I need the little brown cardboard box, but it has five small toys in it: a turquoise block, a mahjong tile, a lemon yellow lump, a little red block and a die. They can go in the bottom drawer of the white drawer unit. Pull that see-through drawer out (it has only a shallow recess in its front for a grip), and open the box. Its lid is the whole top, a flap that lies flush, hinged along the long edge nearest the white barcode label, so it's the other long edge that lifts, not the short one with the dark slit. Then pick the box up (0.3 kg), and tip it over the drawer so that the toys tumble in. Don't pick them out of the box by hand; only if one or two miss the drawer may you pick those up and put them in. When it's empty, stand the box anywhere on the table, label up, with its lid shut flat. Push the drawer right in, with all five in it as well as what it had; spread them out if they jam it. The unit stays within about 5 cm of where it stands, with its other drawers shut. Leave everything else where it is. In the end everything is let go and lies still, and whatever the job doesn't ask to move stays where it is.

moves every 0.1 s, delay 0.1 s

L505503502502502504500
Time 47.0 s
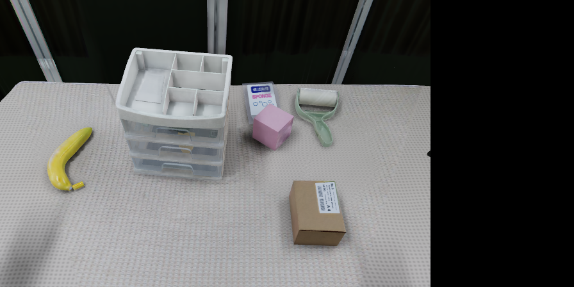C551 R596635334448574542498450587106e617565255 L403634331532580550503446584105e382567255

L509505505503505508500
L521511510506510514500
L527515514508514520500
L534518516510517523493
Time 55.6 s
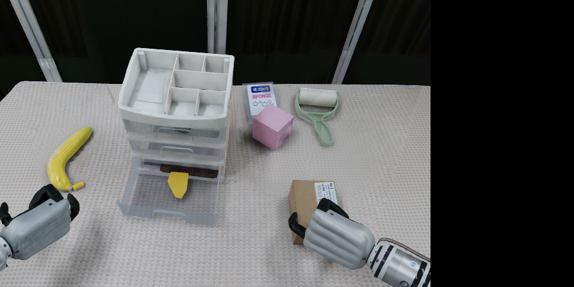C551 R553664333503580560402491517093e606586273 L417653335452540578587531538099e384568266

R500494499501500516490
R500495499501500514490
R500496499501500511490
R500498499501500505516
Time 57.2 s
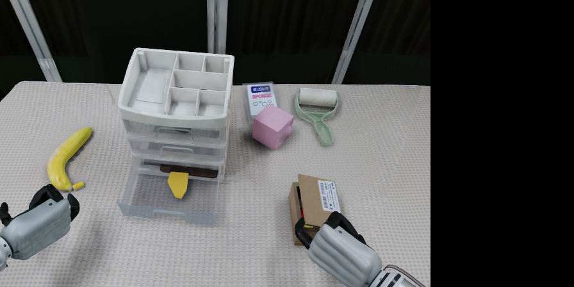C551 R556659326516571569405492531099e609588262 L417653335452540578587531538099e384568266

R532470497501506494500
R542474499501504495500
R547481499
R541490499
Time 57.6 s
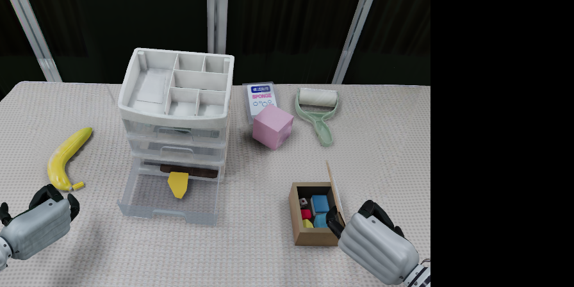C551 R570648326525568569407497537099e614576258 L417653335452540578587531538099e384568266

R531497499
R516500499
R505499499
hold
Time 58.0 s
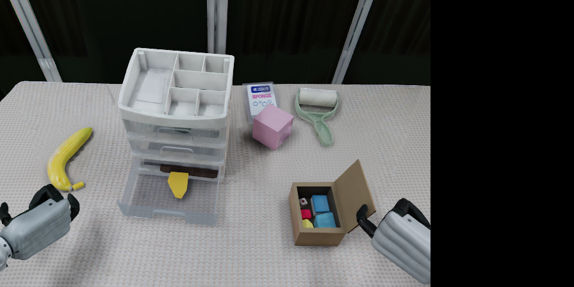C551 R581647325526568569407498537099e615572257 L417653335452540578587531538099e384568266

hold
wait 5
R492507497500497499500
R483513494499493500500
R466525490499486501500
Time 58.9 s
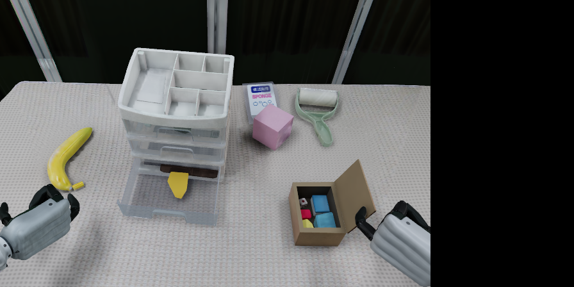C551 R579648324525567569406499534099e615574258 L417653335452540578587531538099e384568266

R455533488499481501500
R448537492499480501500
R448536498499481501500
R460526504500487501500
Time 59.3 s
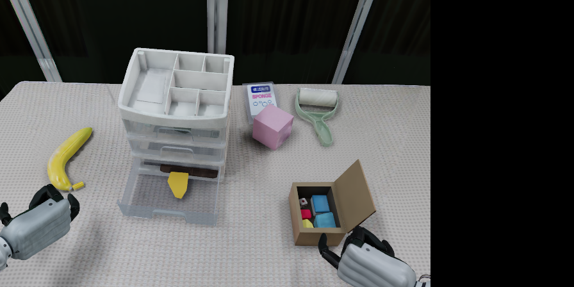C551 R562662321507569572401500510099e610585263 L417653335452540578587531538099e384568266

R473517507500492501500
R487508506500497501500
R494502502
hold
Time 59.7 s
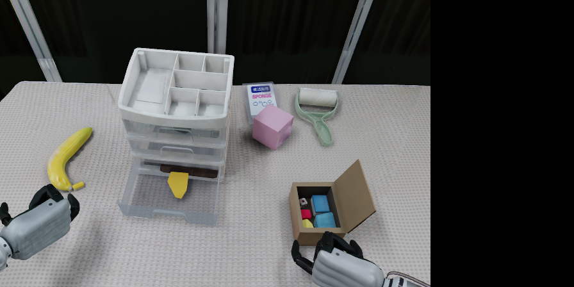C551 R553668322499569572400499500099e604593269 L417653335452540578587531538099e384568266

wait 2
R499503512
R500505523
R499502525
R498500521
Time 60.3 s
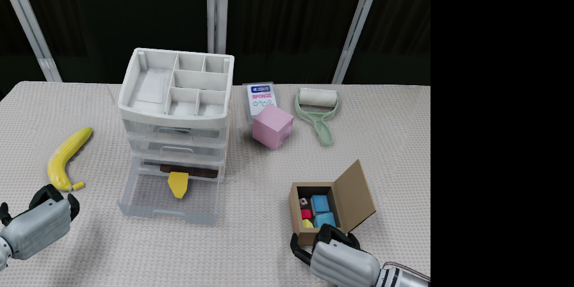C551 R554669328500569572400499501099e602595270 L417653335452540578587531538099e384568266

R498500511500501500460
R498499504500501500460
R500500500499500500460
R502500501500500499460
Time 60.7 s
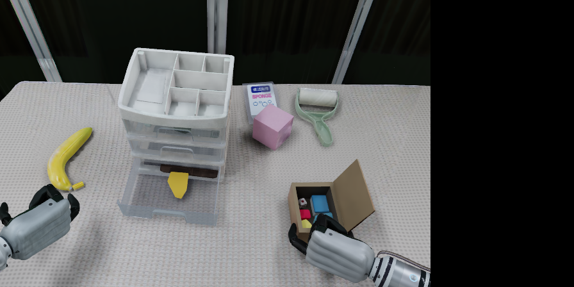C551 R553669332500569572400498501090e601595272 L417653335452540578587531538099e384568266

R501500501500500499460
R499488501
R496476501
R493470503
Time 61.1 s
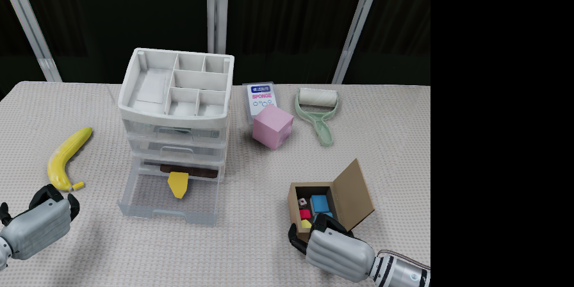C551 R552667331500570572400499501089e603592273 L417653335452540578587531538099e384568266

R492471504
R495483503
R499493503
R500498501
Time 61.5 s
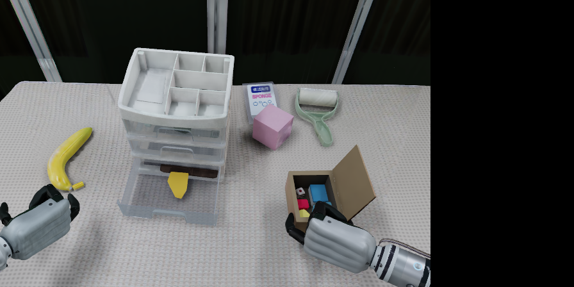C551 R550658332500570572400499501089e607583275 L417653335452540578587531538099e384568266

R499497501
R500497501
R500498501
R499498501
R499498501
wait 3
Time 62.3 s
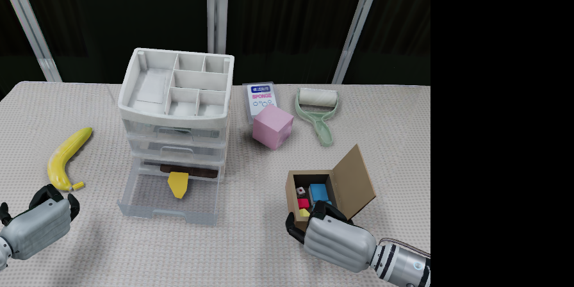C551 R550658332500569572400499501089e607582275 L417653335452540578587531538100e384568266

hold
R493496500498501502490
R487493500495503504490
R473486501489506508490
R463480502484509511490
R453475503481511514490
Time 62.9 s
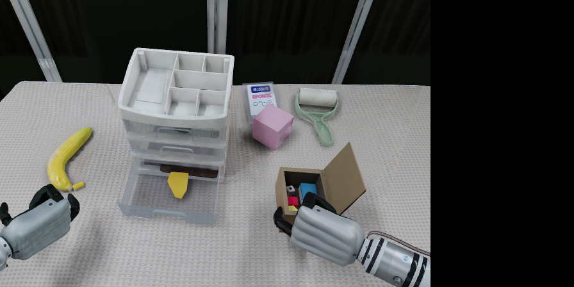C551 R541653332498577564401490509089e608579276 L417653335452540578587531538100e384568266

R451476503478513515490
R451477503477512516490
R453478503476512517490
R454481503476512518490
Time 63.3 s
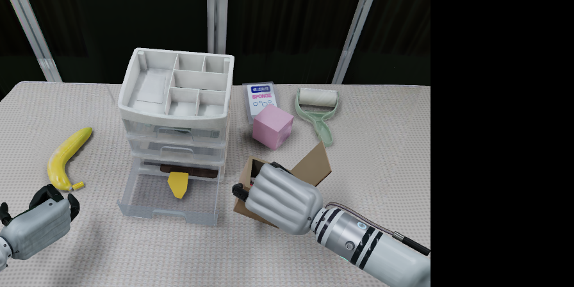C551 R521642334488591539409475531089e607577279 L417653335452540578587531538100e384568266

R454483503476511519490
R456486505476512518490
R457486506477512518490
R460489506477513518490
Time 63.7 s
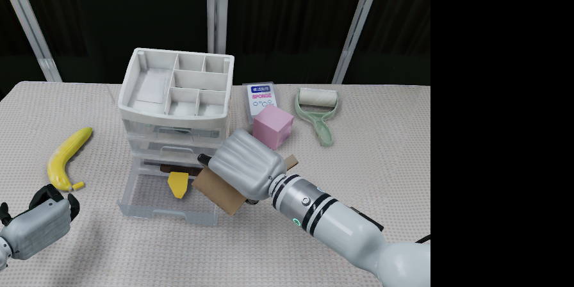C551 R504635337469594512424468557089e600581287 L417653335452540578587531538100e384568266

R462492508478513518490
R465495508480513517490
R469497508481513516490
R473499507481512516490
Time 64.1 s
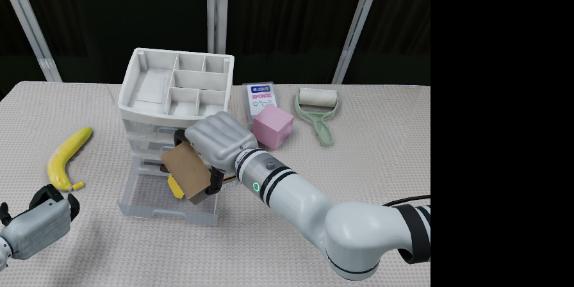C551 R490632341447585493446473580089e588585296 L417653335452540578587531538100e384568266

R476499507483512515490
R481498507484511515490
R484497505485510515490
R490498504487510515490
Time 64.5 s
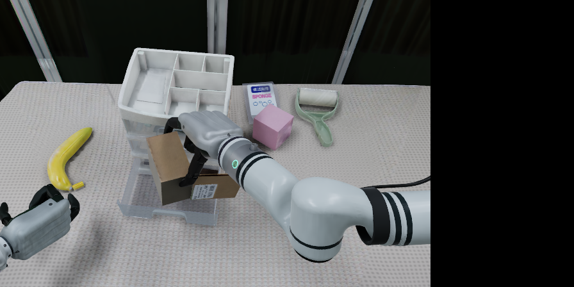C551 R482632345428568486467484593089e580590298 L417653335452540578587531538100e384568266

R492498501488509515490
R497501499491509515490
R499502497493509516490
R499507497497508516490
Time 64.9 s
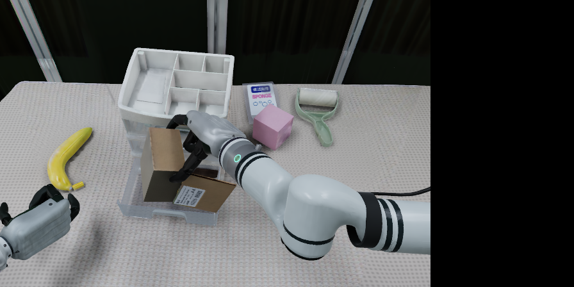C551 R481632346414549488483494598089e579597294 L417653335452540578587531538100e384568266

R498510499501508516490
R497510498502509515490
R495508498502509515490
R494506498501509515490e488517482
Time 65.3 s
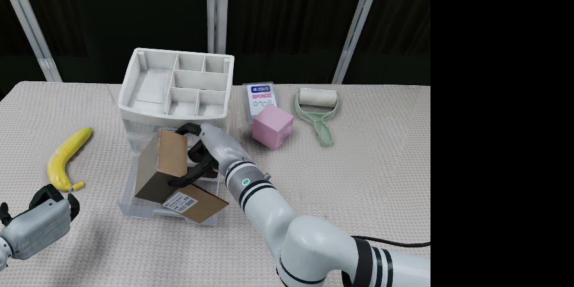C551 R481636347404529502499492600089e578609281 L417653335452540578587531538100e384568266

R494505498500509514490e487510491
R494503498500508513490
R494503498499508514490
R495504499498508514490e486507496
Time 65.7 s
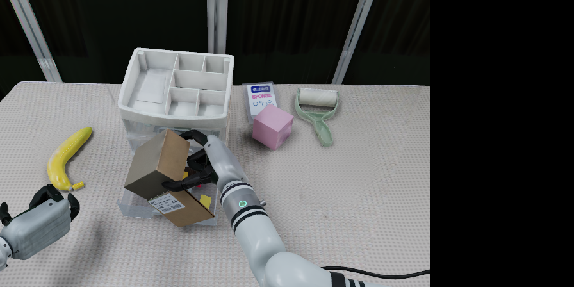C551 R480638347402508516515495599089e573615275 L417653335452540578587531538100e384568266

R494503499498507515490e486500510
R494502499499505510490
R494501498499503507490
R495500497499501505490
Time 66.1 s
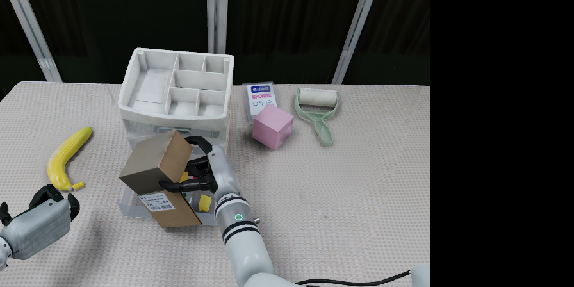C551 R480640348404492526526501596089e568616276 L417653335452540578587531538100e384568266

R496500497
R496499498
R496499498
R497499498
R497499498
R497499498
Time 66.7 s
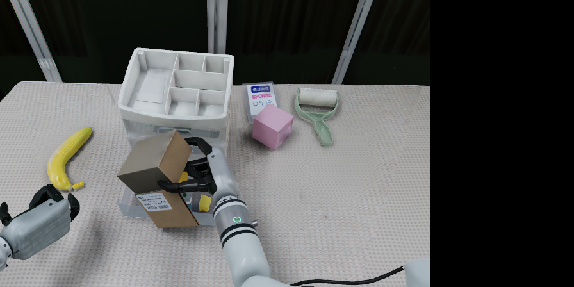C551 R480640348404490527527502596089e567616277 L417653335452540578587531538100e384568266

R498499498
R498500499
R499500500
hold
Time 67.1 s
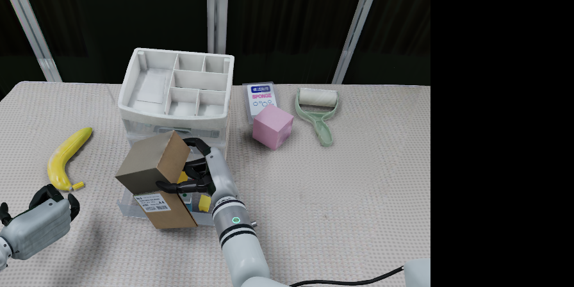C551 R479640347404489527527503596089e567616277 L417653335452540578587531538100e384568266

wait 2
R501499499501496497490
R502497499501492494490
R509495496503485487490
R513493493505479482490e543453537
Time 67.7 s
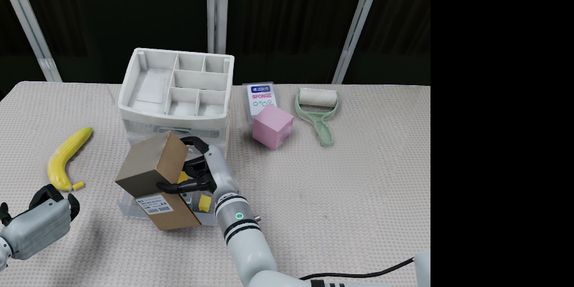C551 R479639346402495517517500598089e572611281 L417653335452540578587531538100e384568266

R521493490508476479490e547440535
R526492486510475478490
R533493483514476478490
R537494483518477478490
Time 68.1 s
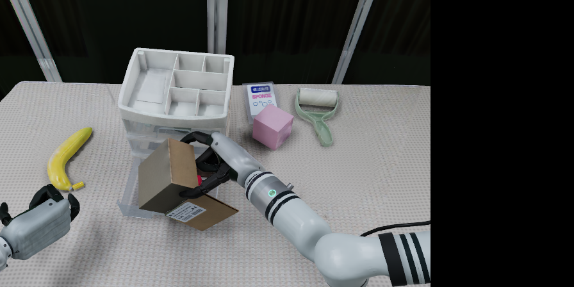C551 R487635340404524485481487597089e590590291 L417653335452540578587531538100e384568266

R540498485521480479490
R541500487523481480490
R540504489525483481490
R540507492527484481490
